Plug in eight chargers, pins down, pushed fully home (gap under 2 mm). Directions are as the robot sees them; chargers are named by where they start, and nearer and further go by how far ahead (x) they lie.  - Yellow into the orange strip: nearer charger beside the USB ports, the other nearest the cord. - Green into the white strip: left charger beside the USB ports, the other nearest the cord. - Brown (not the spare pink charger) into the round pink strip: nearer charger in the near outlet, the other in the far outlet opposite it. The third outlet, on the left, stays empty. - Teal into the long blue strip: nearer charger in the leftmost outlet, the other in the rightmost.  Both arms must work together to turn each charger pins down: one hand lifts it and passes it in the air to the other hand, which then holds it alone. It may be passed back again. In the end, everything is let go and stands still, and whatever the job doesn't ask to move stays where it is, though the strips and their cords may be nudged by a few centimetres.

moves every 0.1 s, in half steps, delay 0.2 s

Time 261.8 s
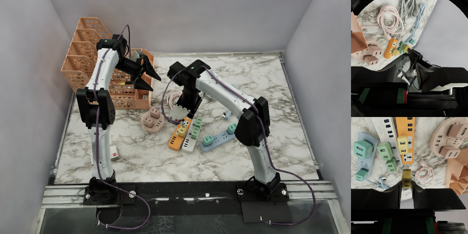C561 R520706375494599491410499545026 L485689397584555496554420528057

R482542476488494501490 L501492498
R483538475488494501490 L503492499
R485532475488496501490 L501492498
R485524475488496501490 L501492498
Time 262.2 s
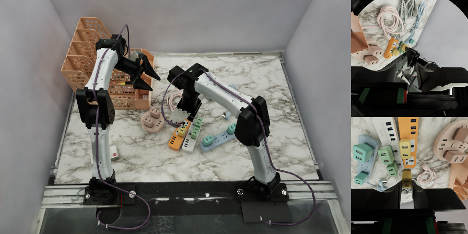C561 R520711374495599489410501544026 L485689397584554496553420528057

R487520476488496501490 L501492498
R487518474487496500490 L501492498
R489518475487496500490 L503492499
R491518476487496499490 L501494498
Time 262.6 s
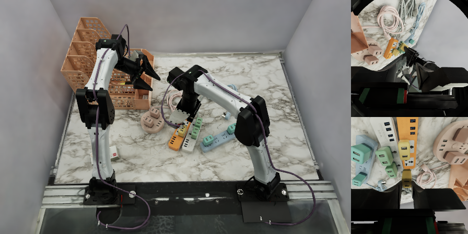C561 R520712374495599488410500544026 L485688397584554497553420528057

R496518480490496498490
R501518487491498496490
R506516492494500495490
R509516495494500493490 L502504501
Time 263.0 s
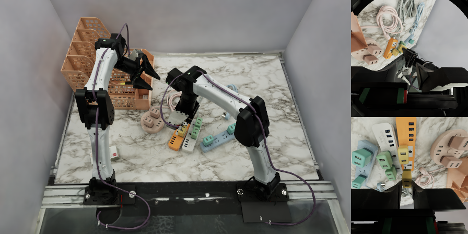C561 R518712372493599486409499542026 L485687397584554497553419526057

R508510497 L502506501
R505506498 L502504501
L502504501
R501498503 L502504501
